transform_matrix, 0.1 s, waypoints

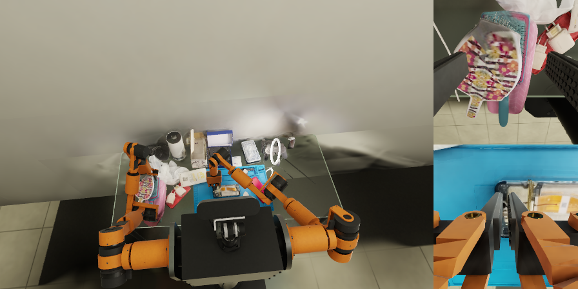R 441 32 34, 0 1 -100, 0 -100 -1, 5. L 452 385 206, -1 -2 -100, -2 -100 2, 73. Camera -150 30 1440, 54 -2 -84, -9 -100 -3
right matrix: 1.000 -0.002 0.004 0.441 -0.002 -1.000 0.012 0.032 0.004 -0.012 -1.000 0.034; gripper: 0.005
left matrix: 1.000 -0.016 -0.010 0.452 -0.016 -1.000 -0.020 0.385 -0.010 0.020 -1.000 0.206; gripper: 0.073

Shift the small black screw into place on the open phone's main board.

right matrix: 1.000 -0.013 -0.007 0.440 -0.013 -1.000 0.003 0.032 -0.007 -0.003 -1.000 0.031; gripper: 0.006
